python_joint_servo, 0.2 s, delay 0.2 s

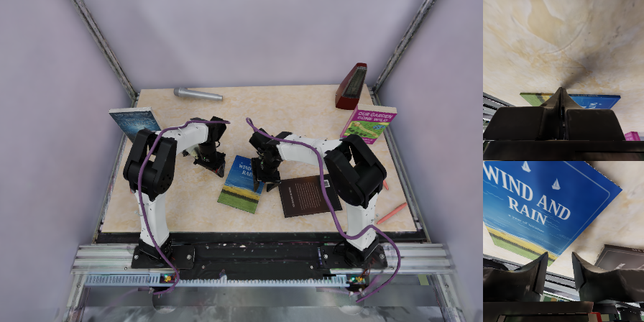R joints 41 115 76 -42 -10 37, 243 -25 21, -3 23 -97, 8 -97 -24, 44. L joints -24 117 79 -57 0 -88, 304 136 17, -10 4 -99, 90 -43 -11, 0. Camera -108 20 863, 48 3 -87, 0 -100 -4
right.servo_j([0.718, 2.011, 1.326, -0.735, -0.175, 0.648])
right.gripper.move(0.044)
left.servo_j([-0.415, 2.048, 1.379, -0.994, 0.000, -1.536])
left.gripper.move(0.000)

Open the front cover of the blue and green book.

right.servo_j([0.719, 2.016, 1.301, -0.712, -0.176, 0.648])
right.gripper.move(0.045)
left.servo_j([-0.406, 2.050, 1.346, -0.968, 0.004, -1.528])
